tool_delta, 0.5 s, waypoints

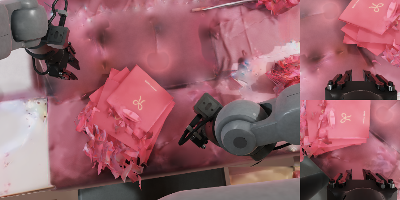R 112 991 169, -17 97 15, 63 -1 78, 29. L -192 1008 320, 23 97 -5, -16 -2 -99, 28. Camera 1076, 0 97 24, 100 0 0

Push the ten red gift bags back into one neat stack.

R506471542502497491478 L501493533493495526479
